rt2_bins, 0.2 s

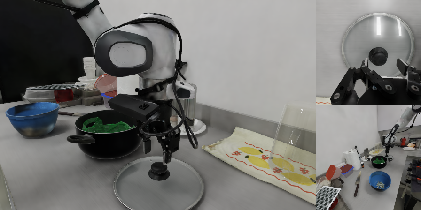R 562 -272 88, 1 0 -100, 1 100 0, 70. Camera 239 -596 368, 68 68 -29, 71 -70 2

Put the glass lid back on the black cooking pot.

0 129 127 116 128 128 128 52
